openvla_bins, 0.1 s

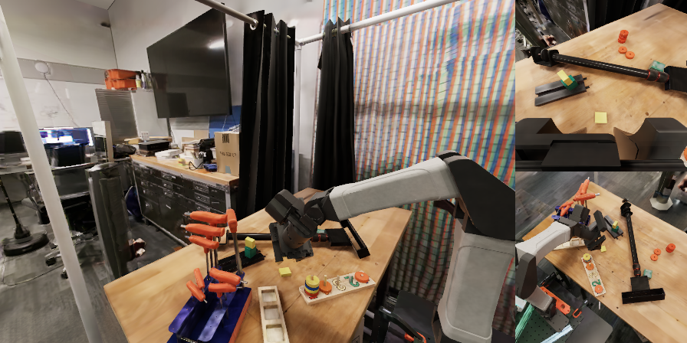R 89 259 604, -13 53 84, 98 -6 19, 53. Camera 470, -2 -97 -24

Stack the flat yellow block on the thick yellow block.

128 132 131 127 129 127 182
